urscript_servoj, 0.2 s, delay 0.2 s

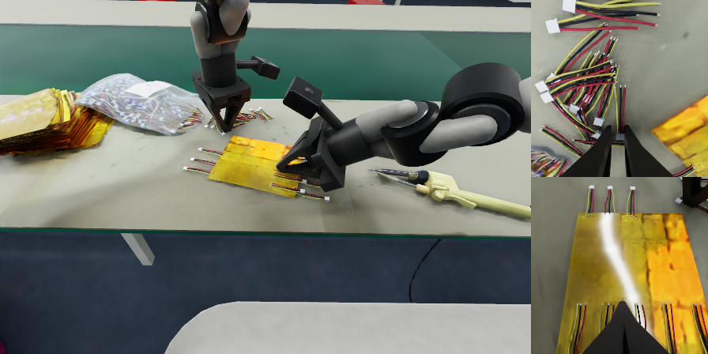R joints -84 65 -87 -134 67 18 -14, 366 27 14, 21 76 -62, 97 -26 0, 0. L joints -102 34 -86 -87 57 69 -47, 483 134 12, 0 0 -100, -84 -55 0, 10. Torso joints 320. Base. Camera 62 59 302, 70 0 -72, 1 -100 1
servoj([-1.4675, 1.1355, -1.5138, -2.3311, 1.1697, 0.3151, -0.2401]) # right
rq_move(255) # right
servoj([-1.7725, 0.5859, -1.4984, -1.5133, 0.9866, 1.2096, -0.8142]) # left
rq_move(227) # left
set_torso([0.320])
set_base([0.000, 0.000, 0.0000])

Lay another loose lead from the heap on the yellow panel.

servoj([-1.7777, 0.5806, -1.4995, -1.5115, 0.9803, 1.2117, -0.8214]) # left
rq_move(255) # left
